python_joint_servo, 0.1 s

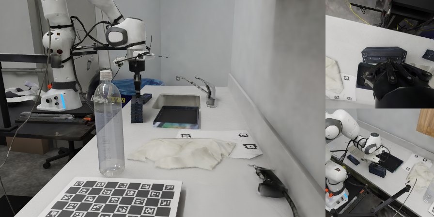R joints 6 -6 -19 -156 -4 152 -19, 390 -83 106, 0 0 -100, -18 98 0, 5. Camera 635 -1264 387, -10 95 -28, 99 11 -1
arm.servo_j([0.106, -0.097, -0.324, -2.730, -0.065, 2.659, -0.335])
arm.gripper.move(0.005)

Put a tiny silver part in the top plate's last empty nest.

arm.servo_j([0.106, -0.097, -0.324, -2.730, -0.065, 2.659, -0.338])
arm.gripper.move(0.002)
